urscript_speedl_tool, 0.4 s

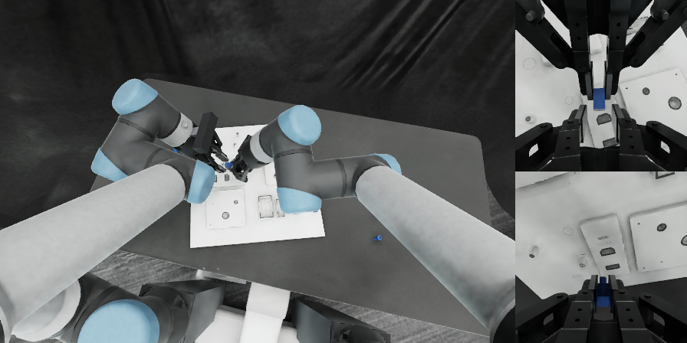R -62 652 281, -50 86 9, -18 0 -98, 11. L -101 651 288, 48 87 -10, -18 -1 -98, 26. Camera 758, 0 93 37, 100 0 0

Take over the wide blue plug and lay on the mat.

speedl(in_tool([0.000, 0.000, 0.000, 0.00, 0.00, 0.00]), a=5) # right
rq_move(255) # right
speedl(in_tool([-0.001, 0.001, 0.002, 0.00, 0.00, 0.00]), a=5) # left
rq_move(254) # left
